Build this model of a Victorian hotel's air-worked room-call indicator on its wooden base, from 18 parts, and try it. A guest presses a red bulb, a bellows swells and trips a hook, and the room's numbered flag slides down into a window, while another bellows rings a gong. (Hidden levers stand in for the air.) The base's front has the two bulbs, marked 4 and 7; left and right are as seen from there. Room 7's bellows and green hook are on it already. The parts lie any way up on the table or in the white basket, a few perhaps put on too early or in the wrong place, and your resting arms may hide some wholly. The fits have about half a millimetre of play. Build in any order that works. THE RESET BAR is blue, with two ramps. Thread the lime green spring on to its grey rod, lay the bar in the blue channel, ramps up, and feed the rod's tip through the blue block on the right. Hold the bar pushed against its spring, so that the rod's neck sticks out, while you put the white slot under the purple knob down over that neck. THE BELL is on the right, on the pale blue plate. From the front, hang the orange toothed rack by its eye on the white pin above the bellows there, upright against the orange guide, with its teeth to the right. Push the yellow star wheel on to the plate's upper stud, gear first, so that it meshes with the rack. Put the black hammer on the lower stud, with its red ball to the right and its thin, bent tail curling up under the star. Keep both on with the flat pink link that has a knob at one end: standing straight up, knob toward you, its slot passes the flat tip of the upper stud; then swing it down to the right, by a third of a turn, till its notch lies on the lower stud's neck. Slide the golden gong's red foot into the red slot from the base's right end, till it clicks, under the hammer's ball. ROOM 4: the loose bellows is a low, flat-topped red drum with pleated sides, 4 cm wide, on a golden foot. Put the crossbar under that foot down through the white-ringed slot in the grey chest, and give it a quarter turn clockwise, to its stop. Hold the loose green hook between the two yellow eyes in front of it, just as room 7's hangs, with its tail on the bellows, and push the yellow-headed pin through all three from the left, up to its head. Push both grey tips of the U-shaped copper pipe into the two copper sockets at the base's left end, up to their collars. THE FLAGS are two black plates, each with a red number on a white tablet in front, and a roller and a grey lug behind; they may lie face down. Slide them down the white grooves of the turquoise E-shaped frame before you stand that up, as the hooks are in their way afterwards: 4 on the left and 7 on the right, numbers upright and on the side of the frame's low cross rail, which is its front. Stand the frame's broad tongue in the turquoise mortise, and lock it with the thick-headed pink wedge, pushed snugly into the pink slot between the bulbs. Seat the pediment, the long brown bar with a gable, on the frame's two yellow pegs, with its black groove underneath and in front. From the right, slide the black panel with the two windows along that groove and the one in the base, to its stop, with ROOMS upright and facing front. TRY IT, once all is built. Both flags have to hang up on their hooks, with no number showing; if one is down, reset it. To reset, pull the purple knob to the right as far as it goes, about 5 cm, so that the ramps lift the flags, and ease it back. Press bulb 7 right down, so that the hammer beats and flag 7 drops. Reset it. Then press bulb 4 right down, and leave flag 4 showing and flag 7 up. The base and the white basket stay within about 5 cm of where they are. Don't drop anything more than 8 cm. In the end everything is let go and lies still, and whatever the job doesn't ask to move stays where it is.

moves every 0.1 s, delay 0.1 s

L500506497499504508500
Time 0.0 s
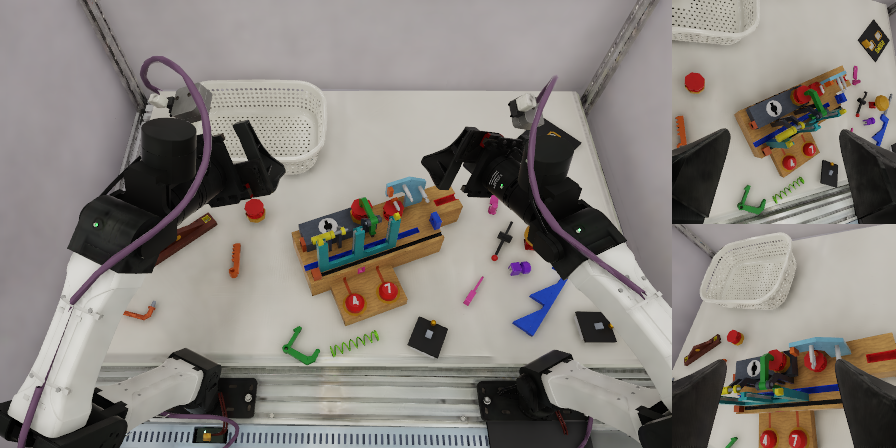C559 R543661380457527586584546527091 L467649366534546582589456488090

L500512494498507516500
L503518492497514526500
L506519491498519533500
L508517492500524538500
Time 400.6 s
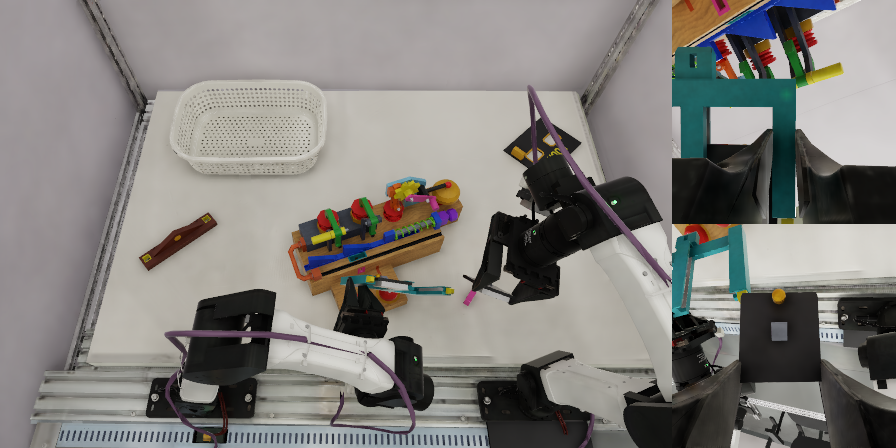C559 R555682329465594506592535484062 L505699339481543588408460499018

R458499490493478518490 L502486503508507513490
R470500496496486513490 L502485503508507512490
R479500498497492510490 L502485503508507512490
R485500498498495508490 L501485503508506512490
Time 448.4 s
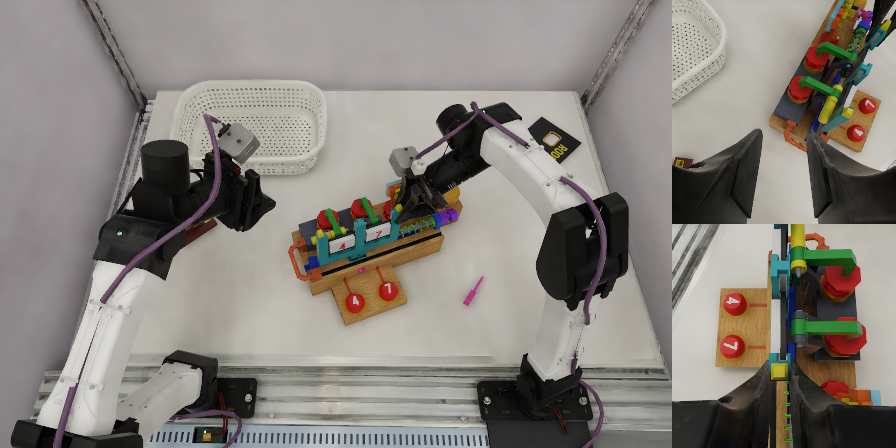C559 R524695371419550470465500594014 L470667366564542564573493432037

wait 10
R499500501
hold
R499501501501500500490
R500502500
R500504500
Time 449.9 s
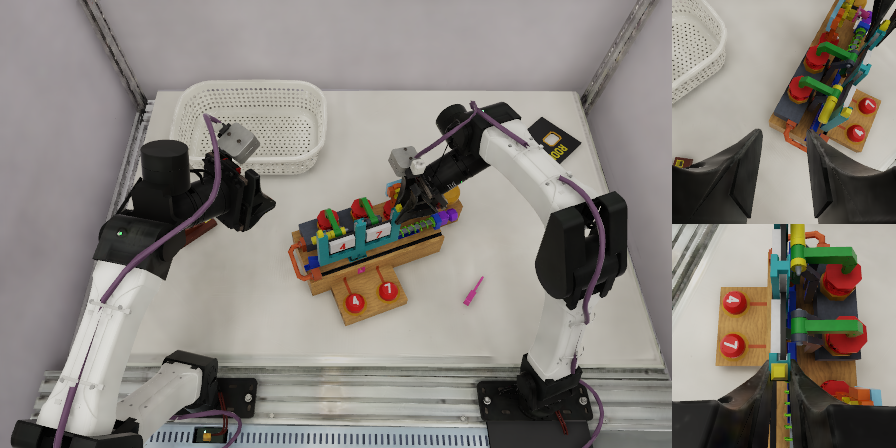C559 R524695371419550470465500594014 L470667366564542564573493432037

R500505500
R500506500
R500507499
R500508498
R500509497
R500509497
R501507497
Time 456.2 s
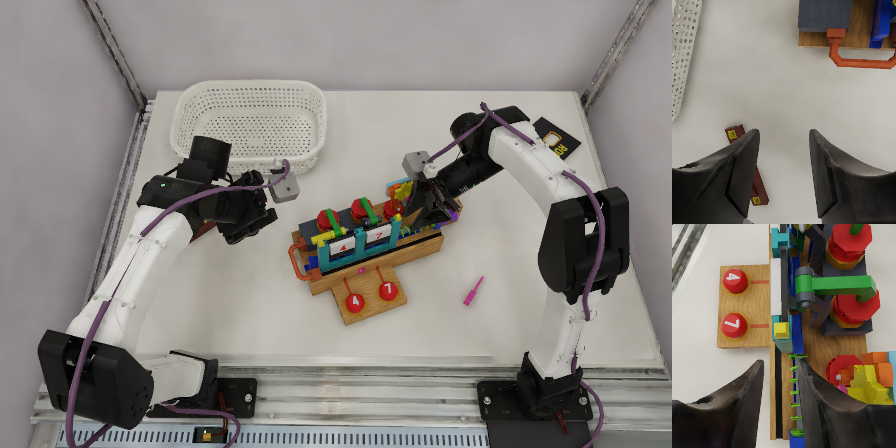C559 R533699374419553473471504596029 L458700371541585533533520408042

R527456501504537485500 L440528508480501502500
R526445496507544488500 L439519512485496495500
R525442498508550496500 L439514513491491492500
R525447504507553502500 L439511514496488491500
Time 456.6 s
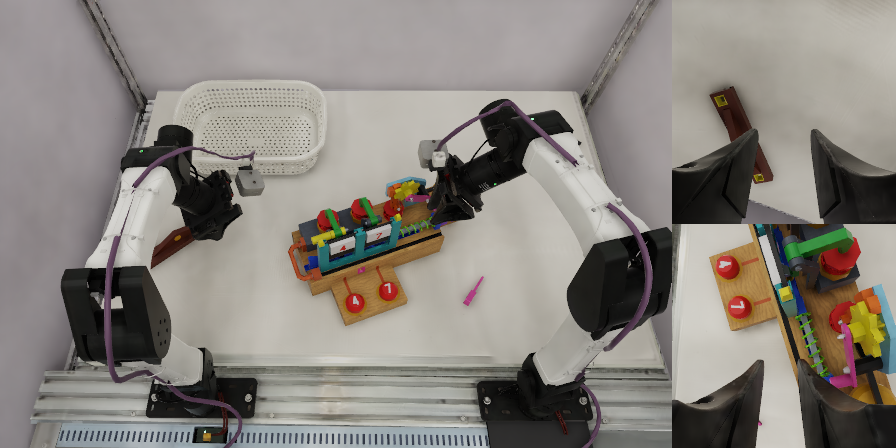C559 R541687370424565502506503600029 L435710377537590522542504409044

R524453507506553509500 L441513513499487491500
R522454510506552514500 L442515512501486492500
R522455510507548518500 L450518512503488494500
R521454509509543521500 L457521513504489495500
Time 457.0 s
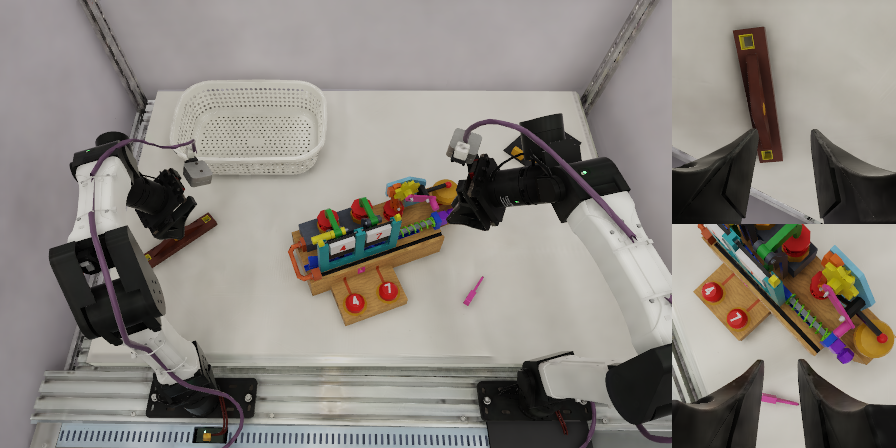C559 R547678365429560538549503587029 L415717379537589527560499420044

R518460509510533519500 L477521509503494496500
R515466508510525516500 L492523503501497496500
R510473511509517511500 L504518498499500496500
R507480513508511507500 L507512496499501495500
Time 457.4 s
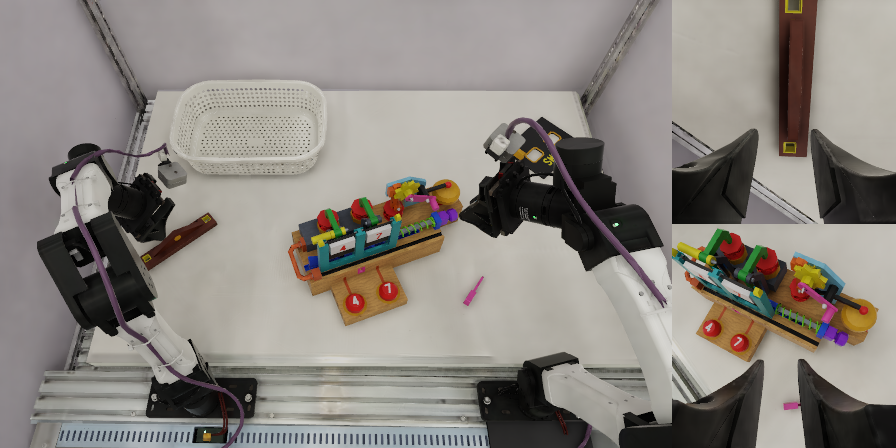C559 R551672363434549557569509572029 L407723381536588532566501424044

R505482514508507504500 L506505498499501496500
R504484513508505503500 L506503498499501496500
R504483512508504502500 L507504496498502496500
R504484512508504502500 L507504495497501495500
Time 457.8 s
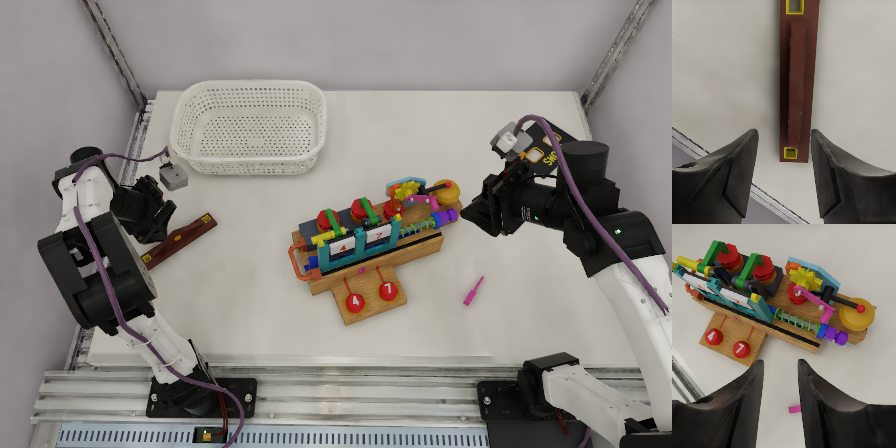C559 R551671364435547559571511569029 L407723382536587534565502424044

R504485510508503501500 L506504494497501496500
R503487508507502501500 L505503495497501497500
R501490504505501500500 L504501496
R500493501503500500500 L503500496
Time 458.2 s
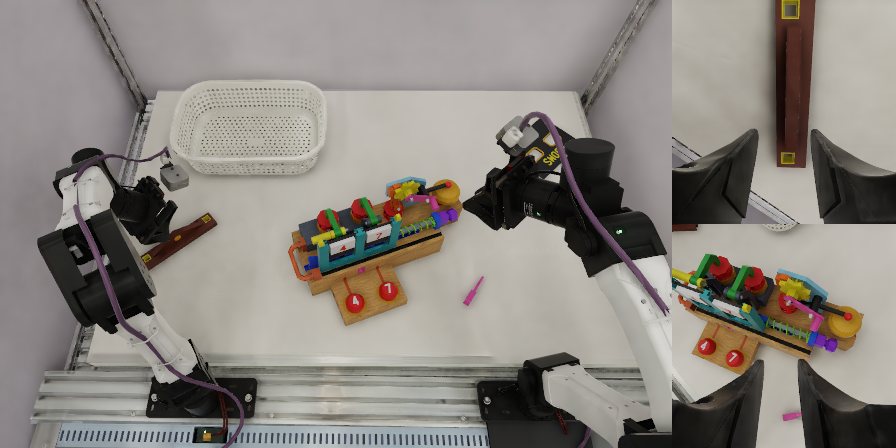C559 R552668367437543564573508568029 L409724382538587532565499424044

R500496500 L501500497
R499497499
R499498499
R499498499
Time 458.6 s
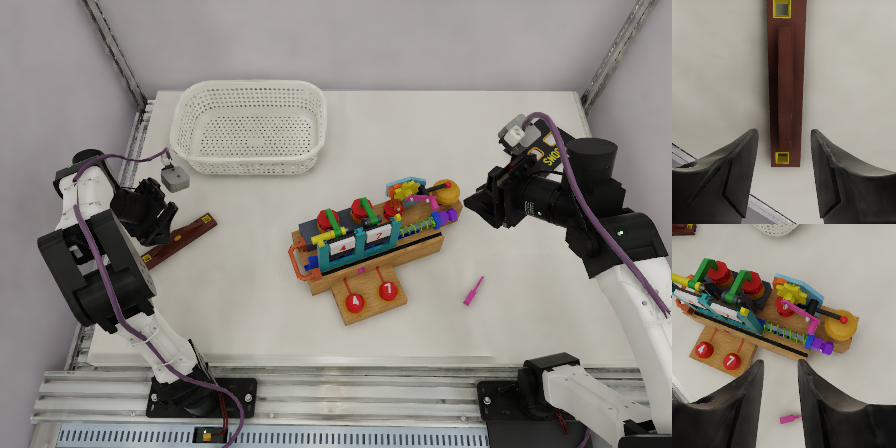C559 R552668367437543565574507567029 L409724381539587531565498424044

R499498499
R499498499
R499498499
R499498499
R499498499
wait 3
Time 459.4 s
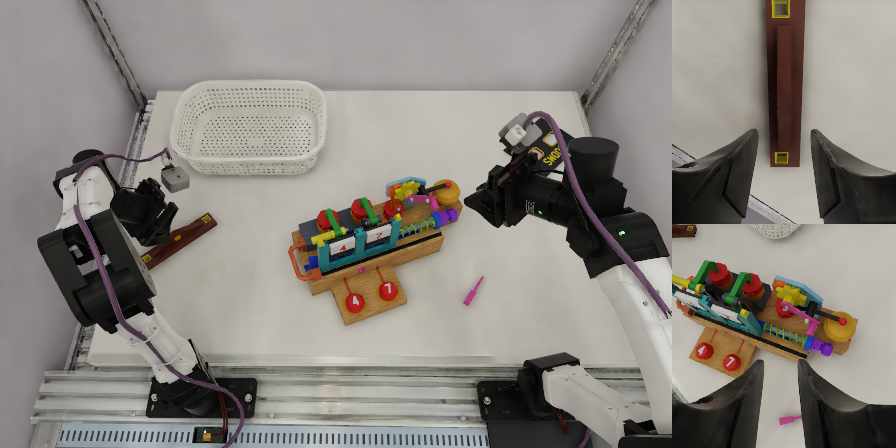C559 R552667367437542565574507567029 L409724381539587531565498424044

hold
hold
hold
hold
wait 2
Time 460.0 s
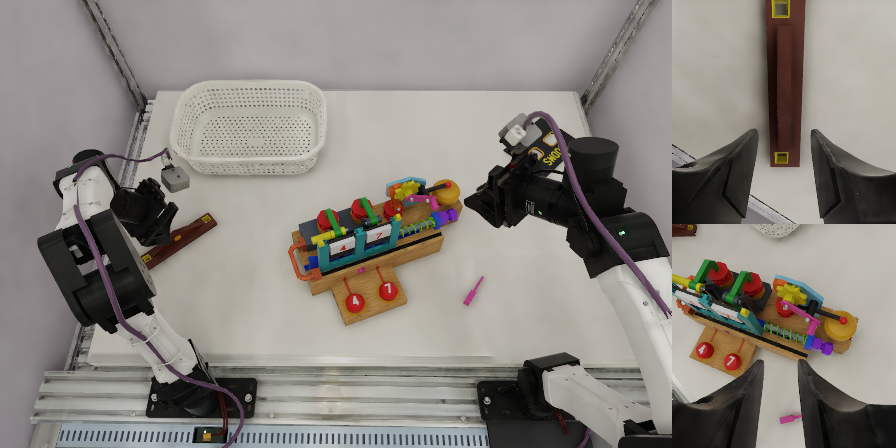C559 R552667367437543565574507567029 L409724381539587531565498424044

L502506505502500499500
L505514509503501498500
L507519509502501497500
L509522507501501496500
L511521503500500496500
L511519501500500496500
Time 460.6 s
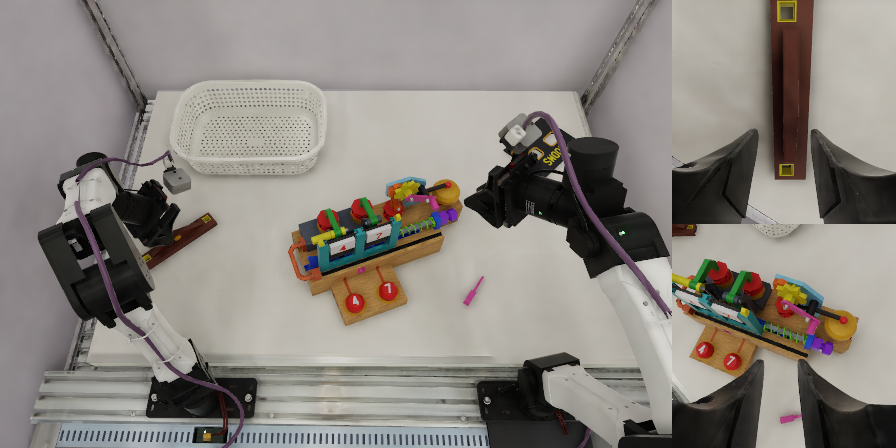C559 R552667367437543565574507567029 L410729383541586531564497423044

L509513500500500496500
L507508500500500497500
L507505500
L506504499
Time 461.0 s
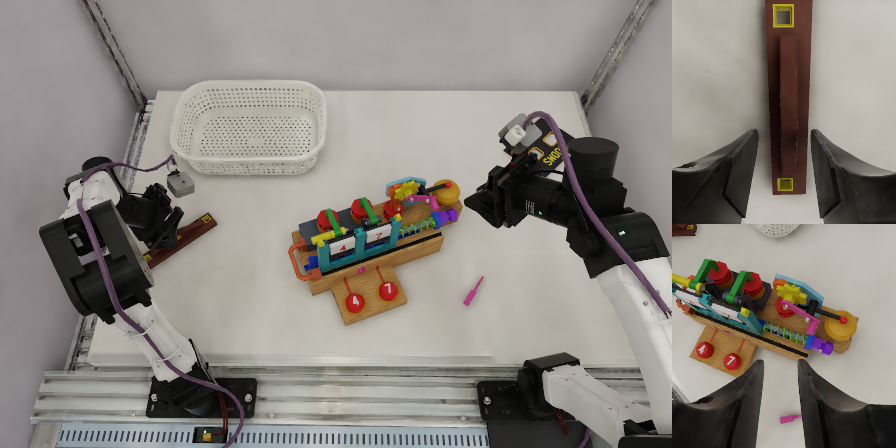C559 R552667367437543565574507567029 L410732383542585531564496423044

L506503499
L507503498
L506503498
L505502498500500498460
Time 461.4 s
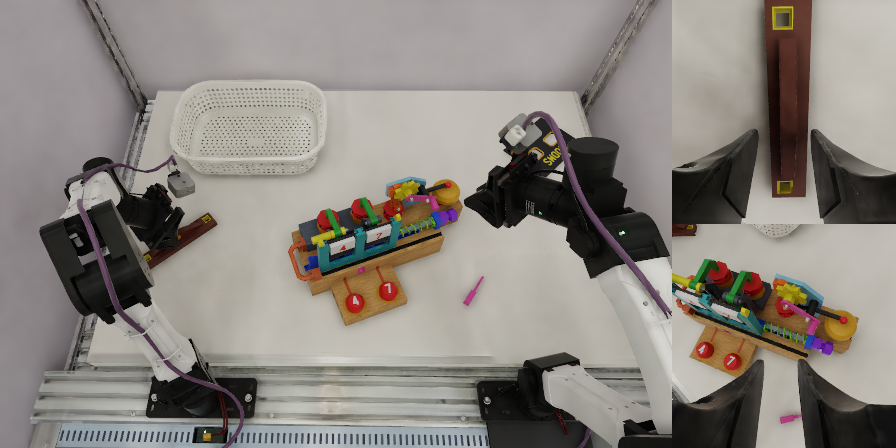C559 R552667367437543565574507567029 L411732383543585530563495423044

L502500500500499499460
L500499500500499500469
L500499500500499500489
L500499500500500500489
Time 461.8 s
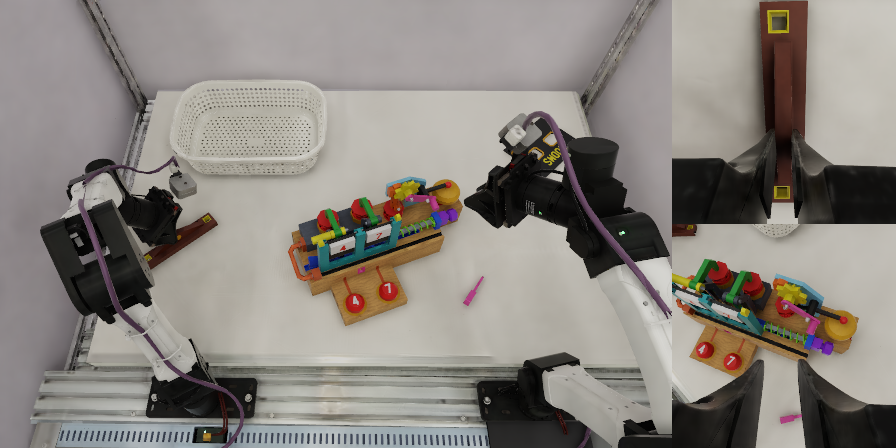C559 R552667367437543565574507567029 L412733383544584531564495423012

L500499500500500500489
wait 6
L503489496498500499490
L505479493495499498490
L513461495495500499490
L520444497495500501490
L535433500497502504490
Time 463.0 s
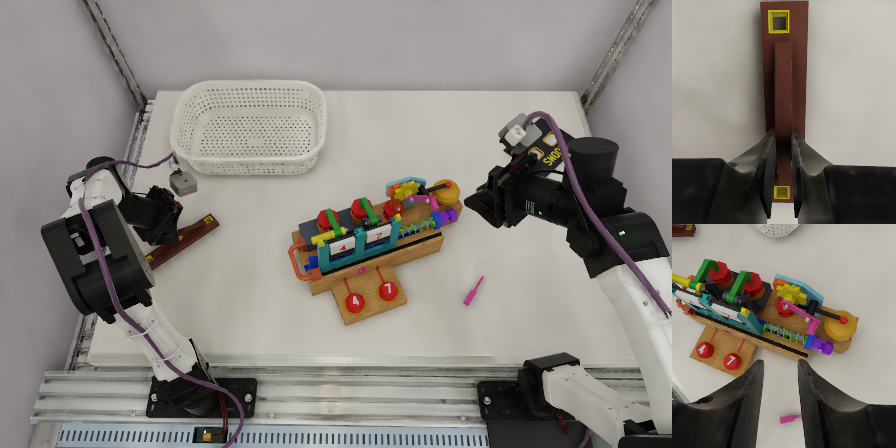C559 R552667367437543565574507567029 L415728382546585527563490423012

L546428499498503506490
L555433493497504507490
L559440490496504507490
L560448487496503507490
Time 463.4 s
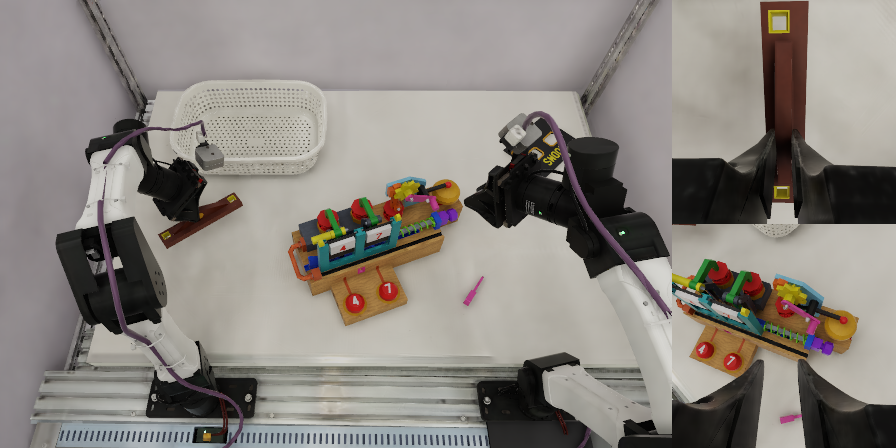C559 R552667367437543565574507567029 L434709384546586523556492418012

L560451486497502508490
L560452485499502508490
L560452485501501507490
L559453484503500506490
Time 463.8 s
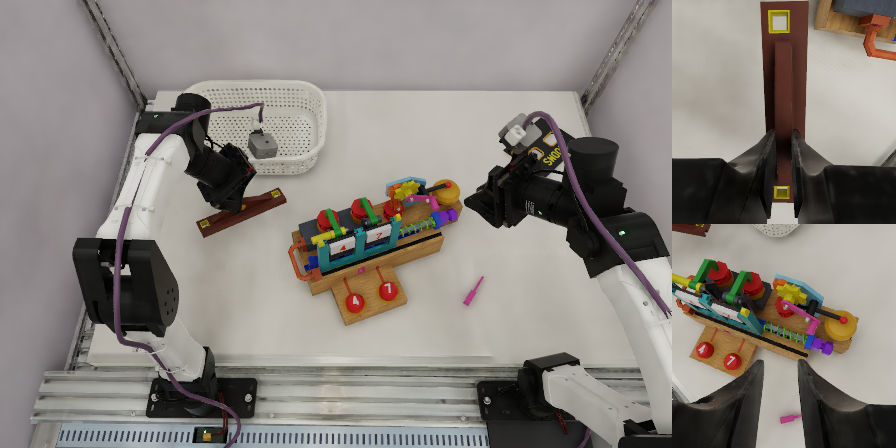C559 R552667367437543565574507567029 L458697380544588515547491412012

L559454484504500505490
L560456483505499504490
L561459484506499503490
L564468484505499502490
